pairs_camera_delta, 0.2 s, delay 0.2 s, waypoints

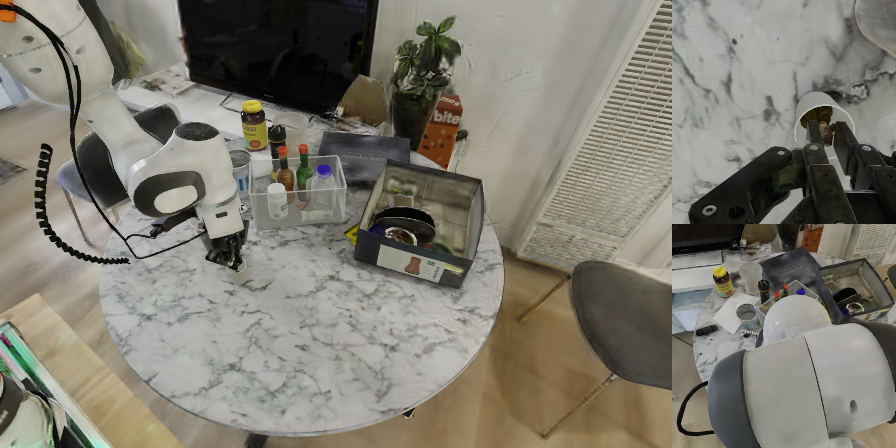R -234 88 862, -1 71 70, 37 -65 66, 16. Camera 735, 3 -71 -70

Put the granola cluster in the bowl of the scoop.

position x=+1 y=+1 z=+1 rotation rx=+0.1 ry=+0.0 rz=-0.2 grip=+1
